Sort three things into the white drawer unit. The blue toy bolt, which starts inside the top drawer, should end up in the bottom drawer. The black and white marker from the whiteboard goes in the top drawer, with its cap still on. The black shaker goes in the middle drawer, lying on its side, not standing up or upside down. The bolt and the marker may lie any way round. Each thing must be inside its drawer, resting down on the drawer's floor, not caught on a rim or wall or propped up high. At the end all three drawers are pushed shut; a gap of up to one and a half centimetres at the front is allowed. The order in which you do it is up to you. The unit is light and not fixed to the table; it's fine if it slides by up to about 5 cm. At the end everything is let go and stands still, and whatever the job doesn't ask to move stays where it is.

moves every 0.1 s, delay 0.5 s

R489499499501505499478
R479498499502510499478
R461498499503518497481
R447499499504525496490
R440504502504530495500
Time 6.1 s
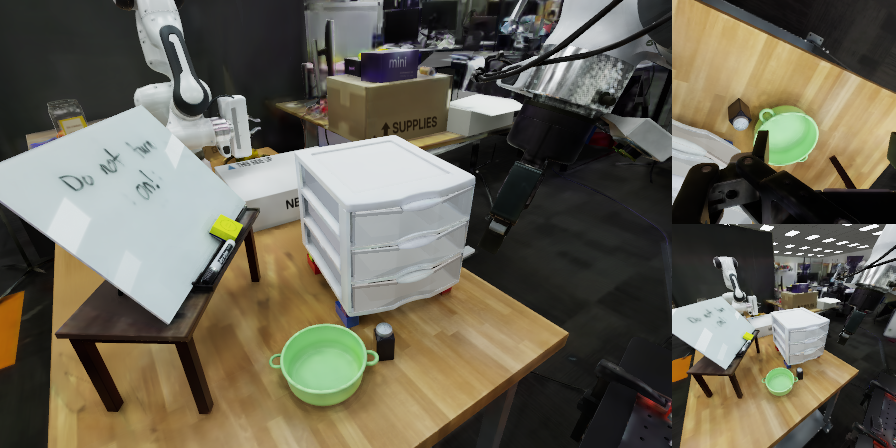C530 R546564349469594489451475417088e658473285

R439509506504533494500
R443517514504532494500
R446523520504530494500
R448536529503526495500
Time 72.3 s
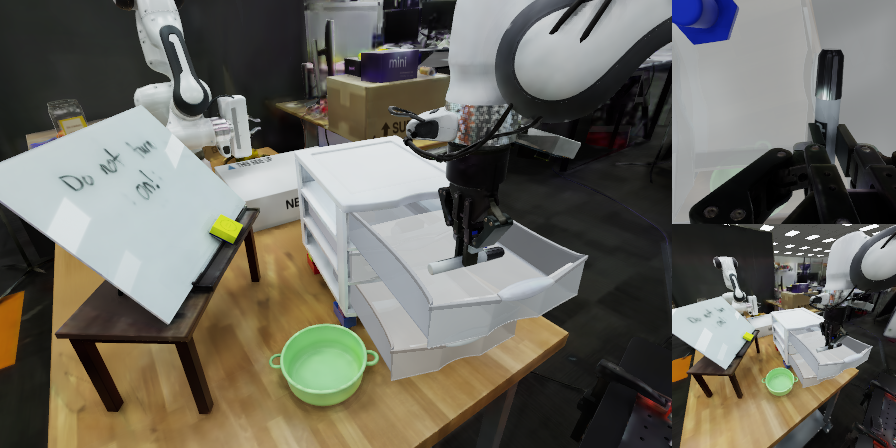C530 R546581364503600496532495405017e632465303

R499501505504496503531
R499501505504496503523
R500490504503497502514
R501478503502498501505
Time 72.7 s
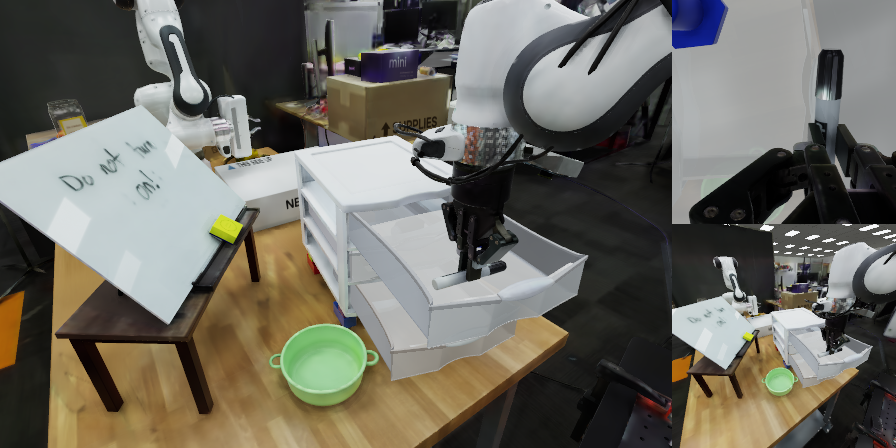C530 R547585363502600496533496406017e632465303

R504459508
R507442513
R517441529504500502500
R526447544508500503500
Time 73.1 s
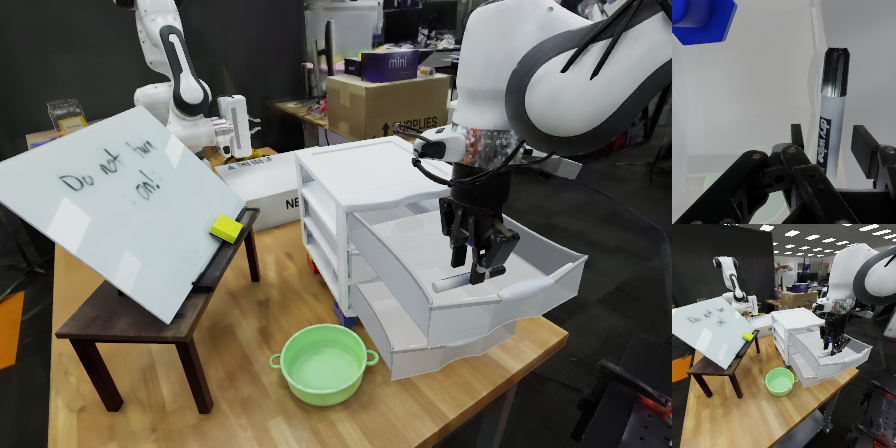C530 R547586365501600498536498407049e633465303

R535463554511500503500
R540475558511501503500
R533484549509500503500
R525490540508500503500
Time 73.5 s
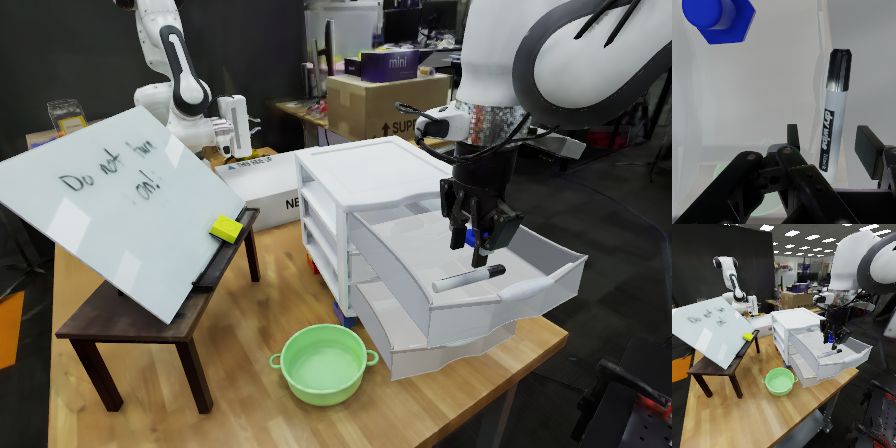C530 R547575369499600501537501407048e637465301

R514494523505500502500
R507496510503500501500
R503497503
R502498501
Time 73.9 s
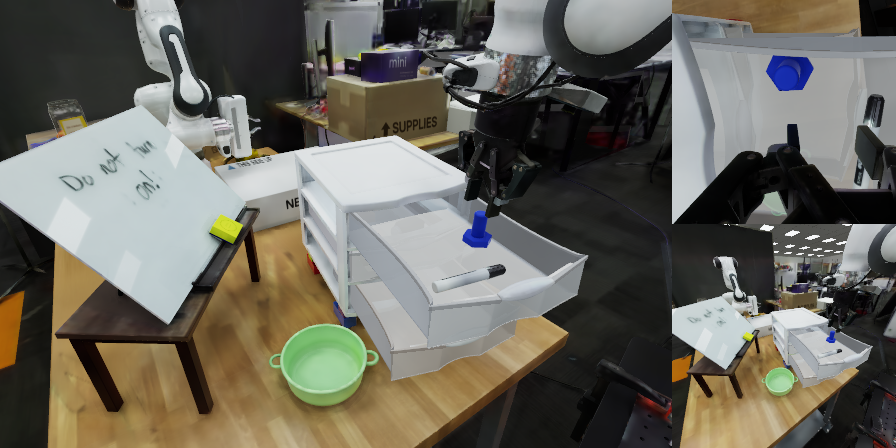C530 R557565385495599512536513407048e642466298

R502498501
R502498501
R503498501
R503498500
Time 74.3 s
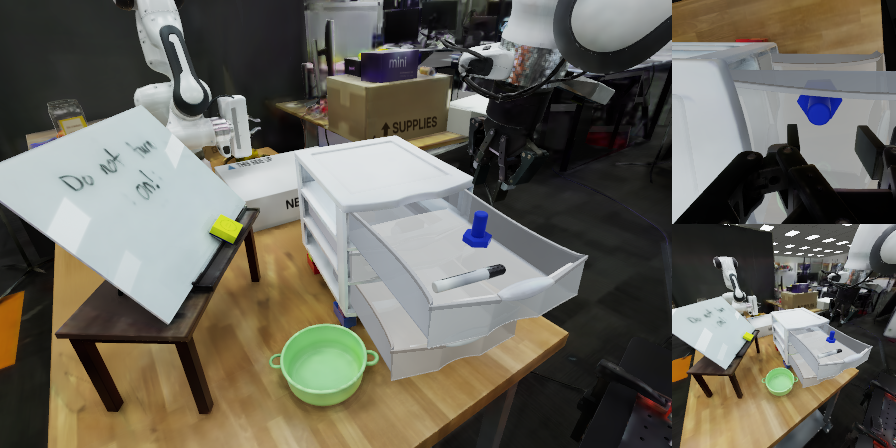C530 R560564391494599515535516408048e643466297

R502498499
hold
hold
hold
hold
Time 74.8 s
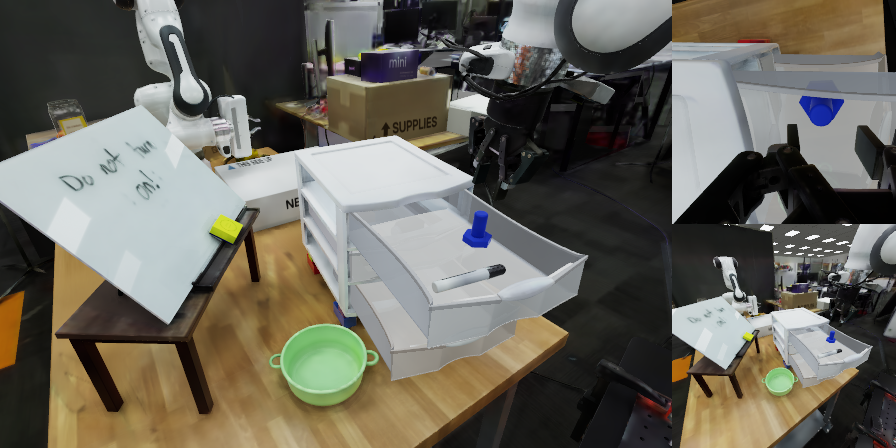C530 R561564391493599516536517408048e643466297

hold
hold
R499510501
R498520501
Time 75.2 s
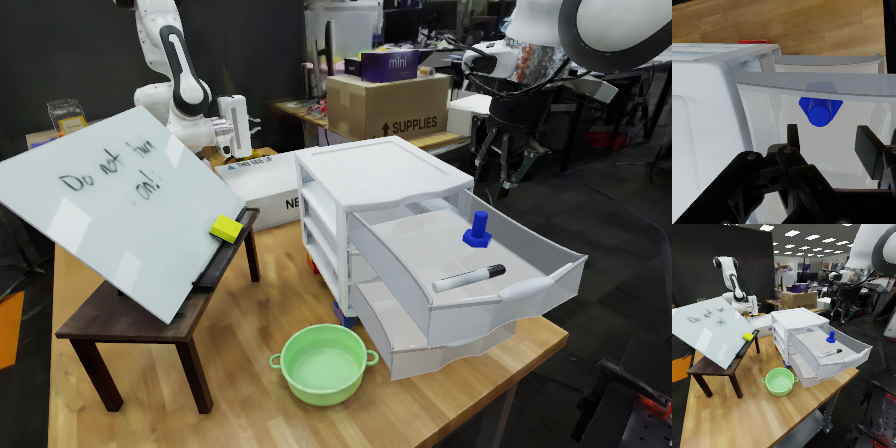C530 R561564391493598516536517408048e644467296

R498532502
R497540504
R497539506
R497535507
R498529508
R498525509
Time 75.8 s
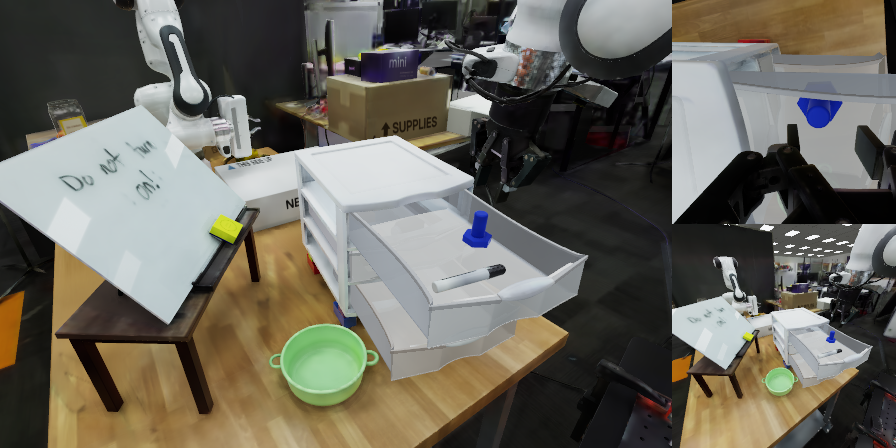C530 R561567391493598516536518408048e643466297

R499517508
R499511507
R500506506
R500503505
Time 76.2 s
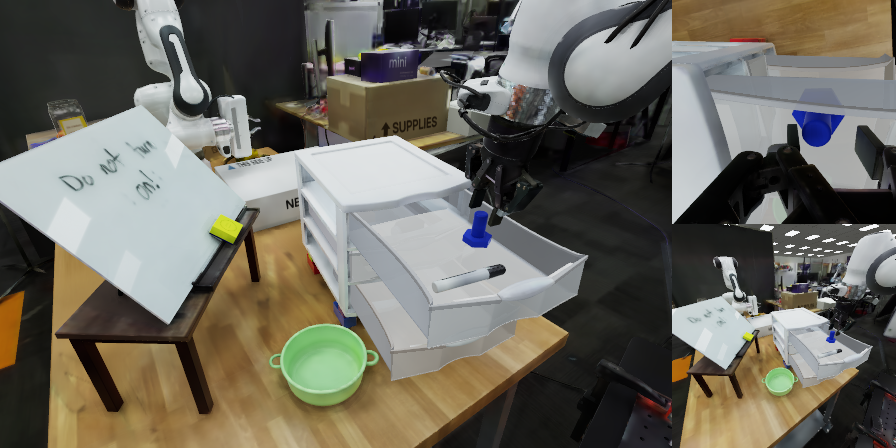C530 R560577391493598516537518409048e639465300

R500502505500501499460
R500502505500501499460
R500502504500501499460
R499502504500501500464
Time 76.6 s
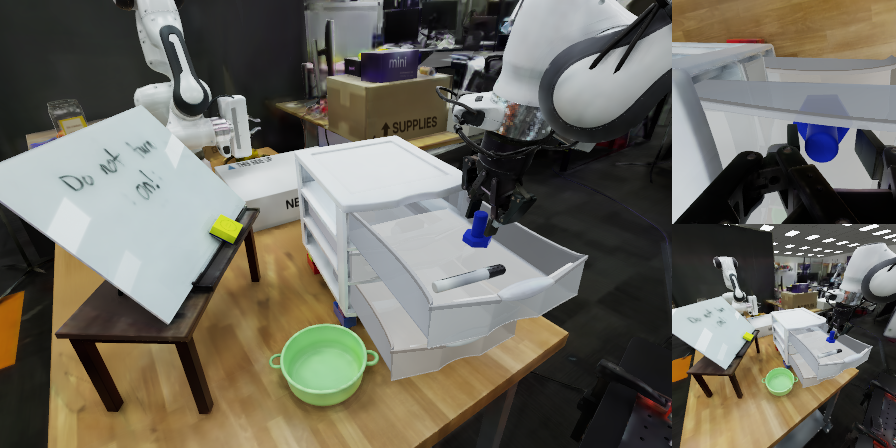C530 R560581392493598516536518409048e636465302

R498501503500501500473
R499503500499501499476
R498503499499500499477
R498503499499500499477
